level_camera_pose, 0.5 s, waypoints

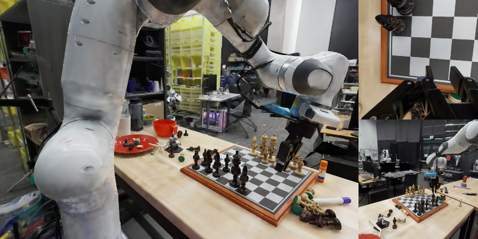R 316 295 551, -29 96 2, 70 20 68, 31. Camera 398, 0 25 97, 100 0 0
R579574388471596502570520568031

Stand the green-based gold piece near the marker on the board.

R601585364435567535561519577031
